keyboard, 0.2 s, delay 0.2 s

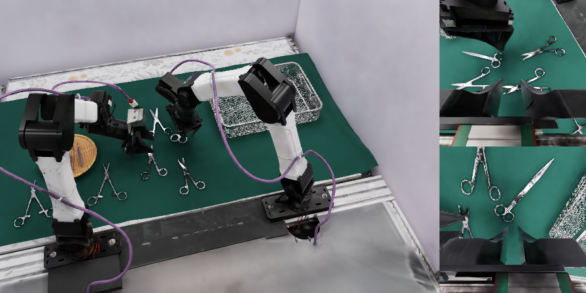R -107 967 817, -17 92 35, 88 -2 48, 21. L -215 958 770, 90 42 8, 5 7 -100, 43. Camera 1008, 0 78 62, 100 0 0

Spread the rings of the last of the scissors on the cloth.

L> d5 f3 w14 k1 e1
